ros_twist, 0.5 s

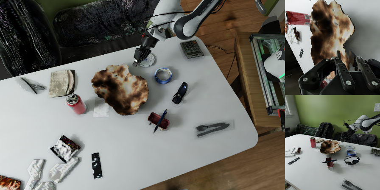R 746 48 105, 45 52 -72, -40 -61 -69, 27. Camera 674 623 881, 3 -46 -89, -100 -7 0

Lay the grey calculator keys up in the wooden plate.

twist: {linear: {x: 0.012, y: 0.015, z: -0.023}, angular: {x: 0.00, y: 0.01, z: 0.00}}
gripper: {position: 0.026}
